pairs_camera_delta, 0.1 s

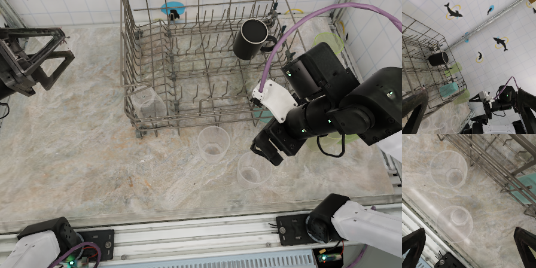R 142 -2 541, -32 18 93, 66 -67 35, 95. L -224 -138 412, 79 -54 28, 33 0 -94, 96. Camera 686, 0 -44 -90

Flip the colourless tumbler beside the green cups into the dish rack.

R: position x=+16 y=+39 z=+10 rotation rx=-1.0 ry=+2.8 rz=-0.8 grip=+1 | L: position x=+0 y=+0 z=+0 rotation rx=+0.1 ry=+0.0 rz=+0.0
